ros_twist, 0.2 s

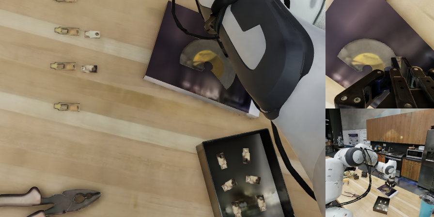R 599 -117 34, 0 2 -100, 38 -93 -1, 11. Camera 297 206 695, 27 -27 -92, -7 -96 26

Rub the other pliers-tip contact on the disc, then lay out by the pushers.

twist: {linear: {x: 0.023, y: 0.008, z: 0.001}, angular: {x: 0.01, y: -0.02, z: 0.58}}
gripper: {position: 0.000}
